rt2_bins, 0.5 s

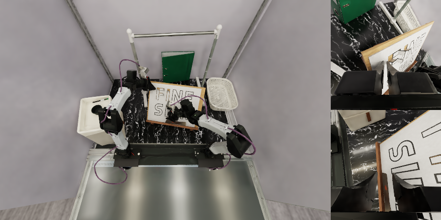R 243 -2 174, 27 86 -44, 96 -28 5, 36. L 444 106 253, 48 -77 -43, -60 -64 48, 4. Camera -175 0 959, 51 2 -86, 0 -100 -2

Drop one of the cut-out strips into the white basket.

0 145 130 150 127 134 59 144 128 128 128 128 128 128 242
